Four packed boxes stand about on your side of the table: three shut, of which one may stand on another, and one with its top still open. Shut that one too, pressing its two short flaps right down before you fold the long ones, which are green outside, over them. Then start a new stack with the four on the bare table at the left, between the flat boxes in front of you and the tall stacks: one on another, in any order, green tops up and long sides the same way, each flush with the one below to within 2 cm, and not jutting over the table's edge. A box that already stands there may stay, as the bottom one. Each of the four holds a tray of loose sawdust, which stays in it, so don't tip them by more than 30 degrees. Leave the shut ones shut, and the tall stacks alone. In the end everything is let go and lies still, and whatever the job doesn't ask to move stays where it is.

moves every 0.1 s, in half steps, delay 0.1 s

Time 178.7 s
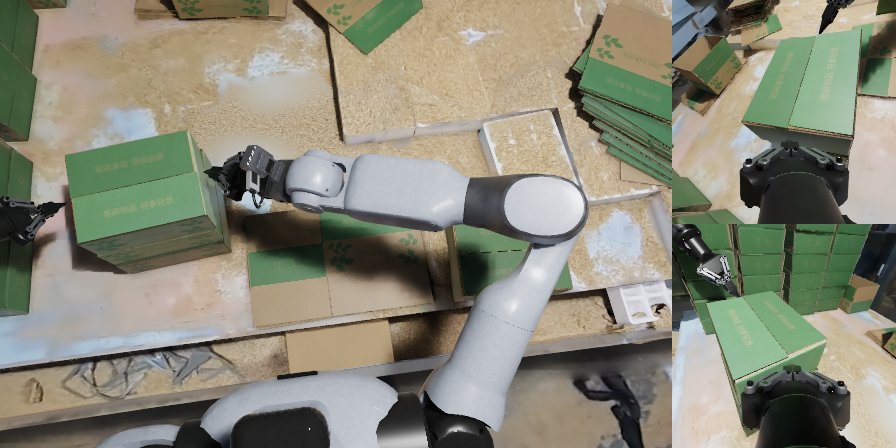C575 R431736339423557529529491595000e574665298 L364736323537574556551534421000e352698193

R506468501 L492466503
R504468500 L492466501
R506468503 L492466501
R506468503 L492466501
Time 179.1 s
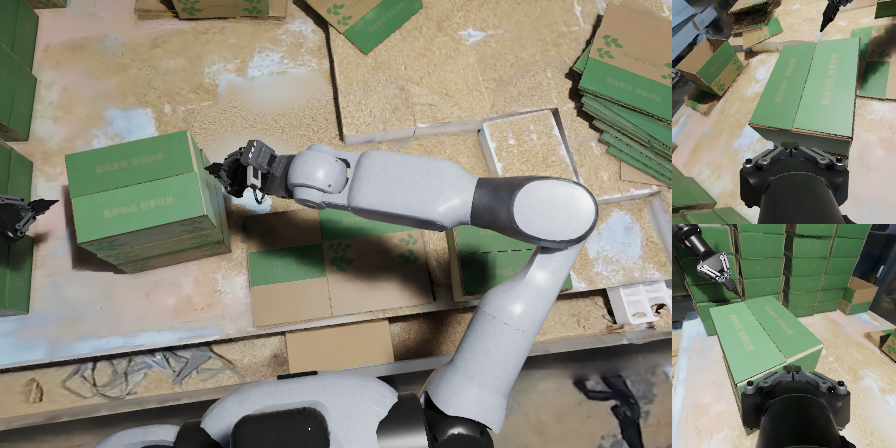C575 R432730339423557528529491595000e575662296 L363730322537574556551534421000e352697194

R506472503 L492470501
R502484502 L496482502
R502494502 L498492502
L498496502
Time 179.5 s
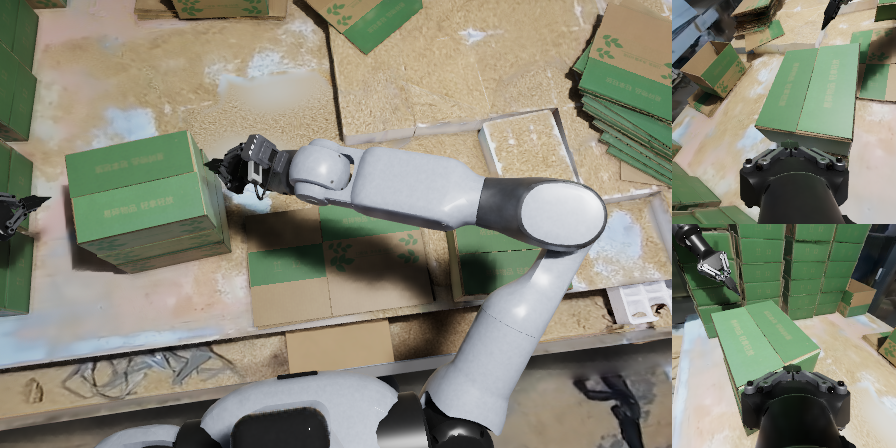C575 R433726339423557529529491595000e577661295 L362726322537574556551534421000e352696195

L500496502
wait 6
R508498505500500502500e510506499
R529496515497498506500e533522493
R559498528497498512500e564542482
